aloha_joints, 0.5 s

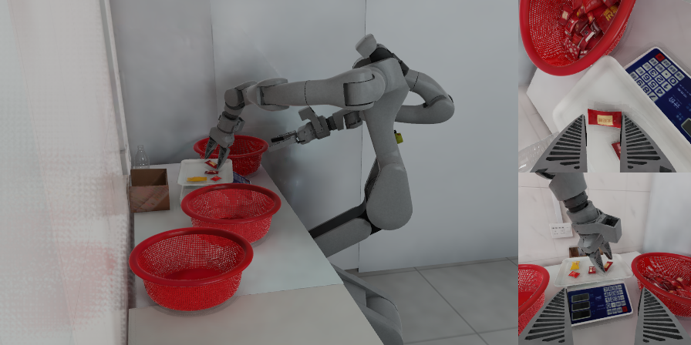R joints -144 4 8 -166 4 -24 8, 350 -246 222, 92 3 -38, 3 -100 -1, 119. L joints -12 -12 99 -59 -9 40 -48, 595 -245 140, 38 -26 -89, -78 43 -46, 61. Camera 100 1841 868, 14 -93 -34, -99 -14 0
[-0.214, -0.211, 1.722, -1.036, -0.149, 0.706, -0.834, 0.51, -2.521, 0.069, 0.138, -2.893, 0.074, -0.410, 0.136, 0.99]

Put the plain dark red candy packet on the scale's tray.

[-0.279, -0.100, 1.695, -1.233, -0.174, 0.798, -0.891, 0.62, -2.521, 0.069, 0.138, -2.893, 0.074, -0.410, 0.136, 0.99]
